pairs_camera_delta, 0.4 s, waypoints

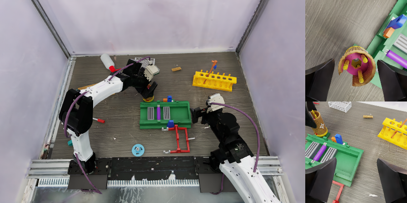R 215 23 841, -33 -70 63, 94 -32 14, 77. L -25 -68 1005, 61 4 79, 54 72 -45, 81. Camera 950, -3 -50 -87

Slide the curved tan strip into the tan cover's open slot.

R: position x=-21 y=-94 z=+105 rotation rx=-14.8 ry=+5.6 rz=+0.4 grip=+6 | L: position x=-77 y=+19 z=-83 rotation rx=+5.8 ry=+6.3 rz=-7.4 grip=+1
